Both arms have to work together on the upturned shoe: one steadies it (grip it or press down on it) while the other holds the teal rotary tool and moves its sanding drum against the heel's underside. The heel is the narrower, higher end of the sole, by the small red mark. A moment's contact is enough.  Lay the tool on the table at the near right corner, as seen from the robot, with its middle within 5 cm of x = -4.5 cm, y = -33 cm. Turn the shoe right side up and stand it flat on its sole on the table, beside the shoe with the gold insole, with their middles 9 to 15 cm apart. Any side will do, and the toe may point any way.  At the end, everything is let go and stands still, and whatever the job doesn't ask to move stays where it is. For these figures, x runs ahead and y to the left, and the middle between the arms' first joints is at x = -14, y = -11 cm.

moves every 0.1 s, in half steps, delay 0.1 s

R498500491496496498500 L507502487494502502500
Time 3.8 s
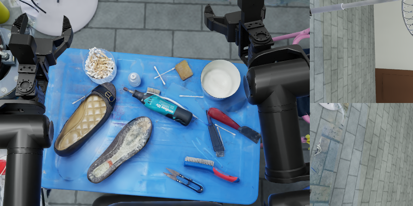C580 R542729358480559578597501524095e566690229 L429728351505526597600502495095e429692208

R496502482492494496500 L514502476491506505500
R492498471489490493500 L526500459486510508500e456492466
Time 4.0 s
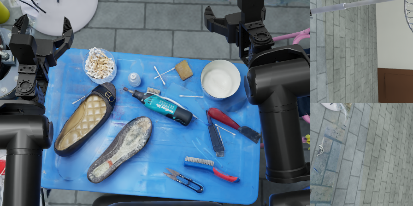C580 R542730356480561577597501525095e567690229 L429728350505528596600503494095e428692206

R489498463485486491500e547488509 L534504446480512510500e445488462
R490498457484484489500e554484517 L540504438479516512500
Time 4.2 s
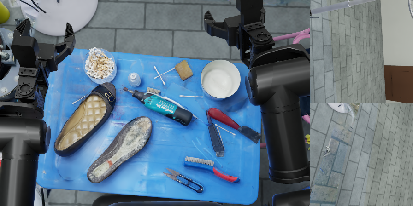C580 R541731353478565573596500529095e569689229 L431729345507534594599505490095e424691203

R494496459485484487500 L545504437479516512500
R487496457483484488500 L542502437477514513500
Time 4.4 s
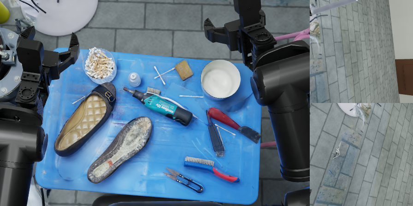C580 R541731348477571567594498534095e574688231 L435730339511542590598508484095e420690200

R487496457483484488500 L542500437476514511500
R490496457484484489500 L540500438479514512500
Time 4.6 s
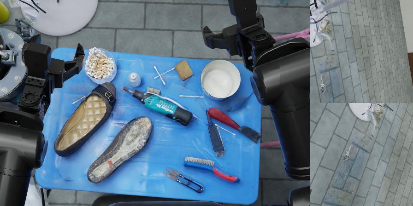C580 R540732343477576561592496539095e577687232 L439730332513551585597511479095e418689197

R488498456484482489500 L540502438479516512500
R490500457483482488500 L542504437477516510500
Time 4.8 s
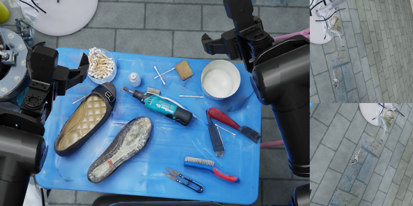C580 R539732338477581554589496544095e579685234 L443731326514558580595513473095e415688196

R490498457481484489500 L540500438477514510500
R490498457483484491500 L542498440479514512500
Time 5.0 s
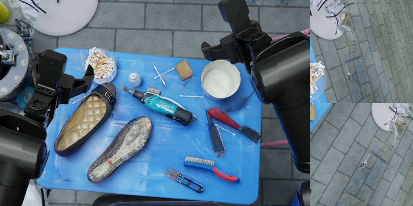C580 R538733333477585547586495550095e582683237 L446732319516566574593514467095e413688196

R490498457484484489500 L541498442479516512500
R504500459483486485500 L540500441477516510500
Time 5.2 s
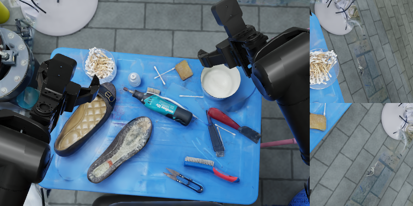C580 R536732329476588541583497555095e585680241 L450732313516572567591515461095e413687198

R501502456481484485500e551434559 L540498441477514510500
R502504458481484485500e536438556 L541500442479514512500
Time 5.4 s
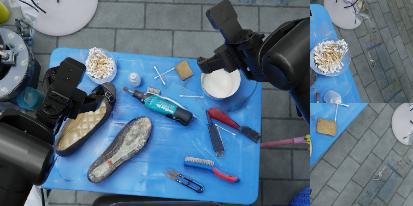C580 R535732324478592533580497560095e591674246 L454733306517579559588515456095e412687201

R502504460482484486500 L543502444480516510500
R498506458483484488500 L541508442480516510500
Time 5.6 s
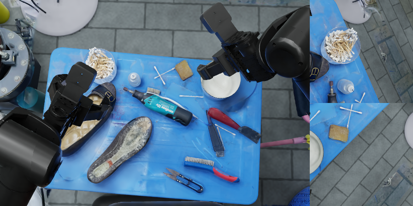C580 R535733319481595526576498565095e594668252 L458734300517584552585514450095e412687204

R498506458486484488500 L525514445478512514500e436454590
R496510460489482493500 L526520439472512517500e453458595
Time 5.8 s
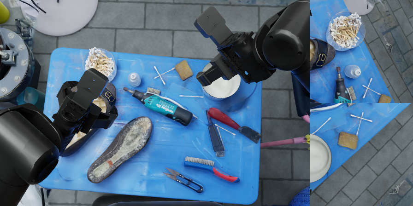C580 R534733314483597519572499569095e595664255 L462735295517587547582513445095e408685209

R496514460495480496500 L530524428469514516500e471464593
R494518459500476500500e535464503 L531526423468516517500e491472586
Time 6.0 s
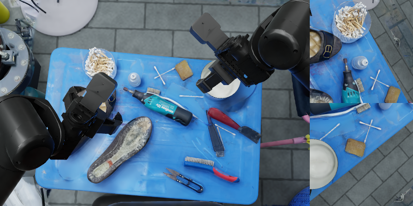C580 R534735310484598514568500574095e596662257 L465736290516590541580512441095e405682215

R492522458502474503500e543456500 L529530424469516519500e508482575
R498524458504474502500 L530532431471516518500e515486565
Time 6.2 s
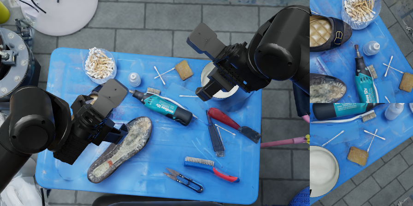C580 R532736306481597513561501579095e600659257 L469739283513594530576510436095e405680222

R493526455502474503500 L533530441475514514500
R491522459502476503500 L529526449480512510500
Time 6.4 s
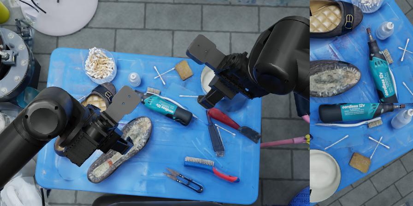C580 R532739302479597513554501584095e603656256 L472742276509598520572508431095e406679228

R496518465502480503500 L526522455482512509500e507480548
R495514471502484503500e518480496 L519518465486508508500e501476547
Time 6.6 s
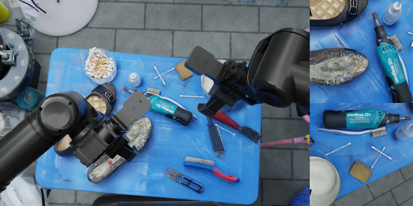C580 R531741298477597512547500588095e605655255 L475744270507599513569505428095e408678232

R499508483501492502500e511482501 L506510485495506506500
R499506488501492502500 L505508484494504505500
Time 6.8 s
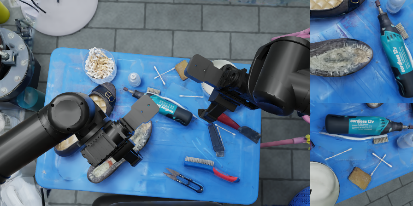C580 R531743296476596511543500590095e607653254 L477745267504600509567503426095e408676236

R497506490501492502500 L511508481492504503500e502482529
R498508484501492502500 L512508483492504503500e499478534
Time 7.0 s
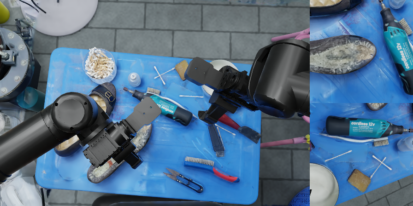C580 R531743295475596511541500591095e608652254 L478746265503600506566502425095e409675238

R497504490501494502500 L503506490496504505500
R499504488500494500500 L504506489497504502500
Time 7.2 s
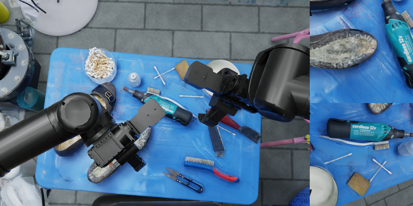C580 R531744294474596511539500592095e608652254 L478747264502600504565501424095e409673241

R498504491500494500500 L507506487497504502500
R498504491501494502500 L507506487494502502500e500476533
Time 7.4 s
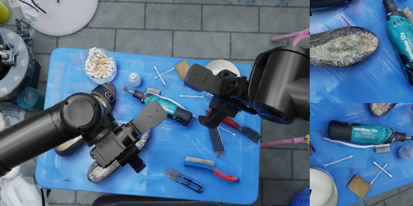C580 R530744293474596510537500593095e608652253 L479747263501600503564501423095e409673242

R498504491 L507506487494502502500e500470538
R498502494
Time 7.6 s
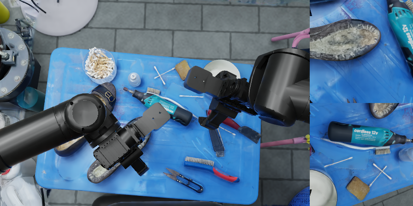C580 R530745292473596510535500594095e609651253 L480748261501600500564499423095e410671245

hold
hold
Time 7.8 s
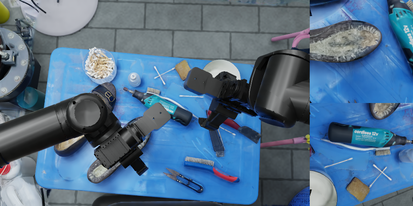C580 R530745292473596510535500594095e609651253 L480748261500600500563500423095e409670247

hold
R491506495505498506472
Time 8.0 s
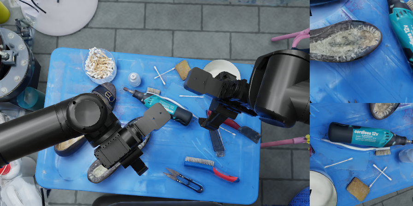C580 R530745292473596510535500594095e609651253 L480748261500600500563500423095e409670247

R484512492510500513472
R478522482513502520476
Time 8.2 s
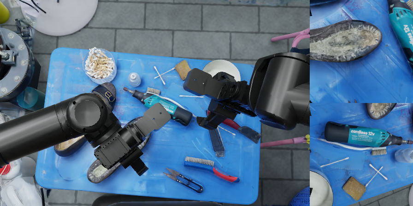C580 R528745292470594513535498594085e610652251 L480748261500600500563500423095e409670247

R470526481518502524488
R468530475521502527500
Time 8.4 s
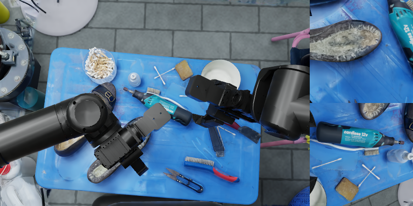C580 R525747292462590520536494593068e612652247 L480748261500600500563500423095e409670247

R465530471521502530500
R471534472519504528500
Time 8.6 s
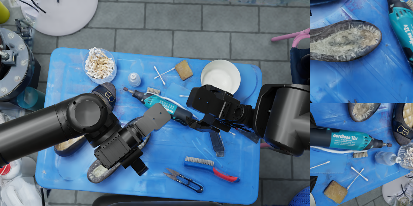C580 R521749290453583528537490592067e614654242 L480748261500600500563500423095e409670247

R472536474521504527500
R470538481518502524500
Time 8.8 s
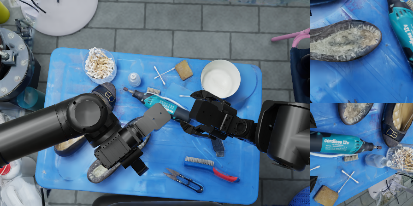C580 R517751289444575536539486591067e615657238 L480748261500600500563500423095e409670247

R469542483513502520500
R467542500509502511500
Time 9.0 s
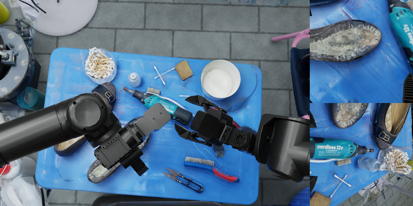C580 R513754287438567541541484590067e613660235 L480748261500600500563500423095e409670247

R467546510504502505500
R466536521
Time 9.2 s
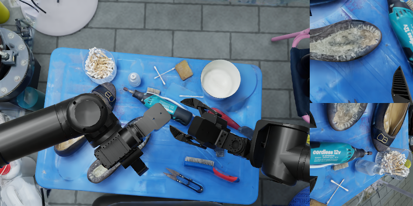C580 R510759287436564542542483589067e610665235 L480748261500600500563500423095e409670247

R475532520
R479526519
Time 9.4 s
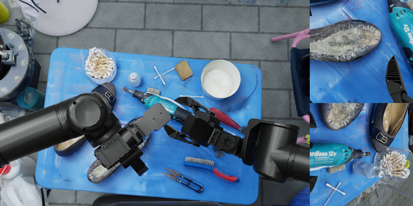C580 R506762289436564543543483589067e606668236 L480748261500600500563500423095e409670247

R488514514
R491510515
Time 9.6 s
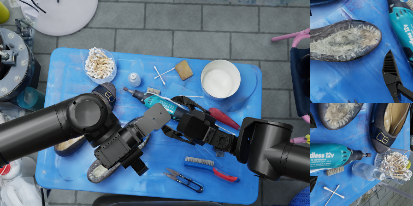C580 R504765290436564543543483589067e604670237 L480748261500600500563500423095e409670247

R491510515
R488510514
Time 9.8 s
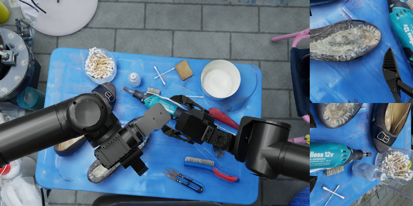C580 R503766290436564543543483589067e602671237 L480748261500600500563500423095e409670247

R490510513
R491508512
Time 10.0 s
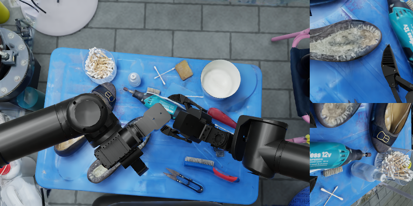C580 R502767291436564543543483589067e601672237 L480748261500600500563500423095e409670247

R491508512
R493508513
